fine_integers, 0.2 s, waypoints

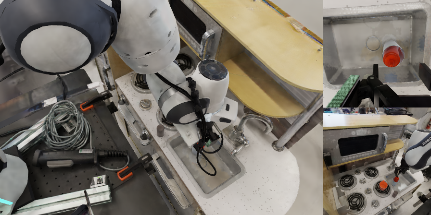R 568 -102 84, 1 -2 -100, 0 100 -2, 64. Camera 266 -373 883, 26 46 -85, 87 -50 0
56792,-10183,8382,54,31336,-307,6355

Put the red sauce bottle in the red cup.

57750,-10139,6631,-90,31417,-92,6371
